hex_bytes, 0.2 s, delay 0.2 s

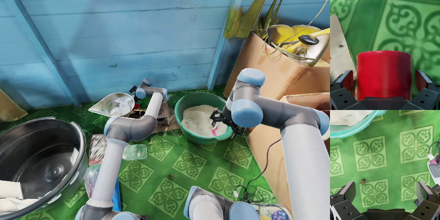R 271 568 381, -3 100 -4, 76 -1 -65, 85. L -278 963 909, -54 84 -10, 25 27 93, 85. Camera 1008, 1 75 66, 100 -1 0

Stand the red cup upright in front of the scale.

8008008008008008000037FE80181D800800800003
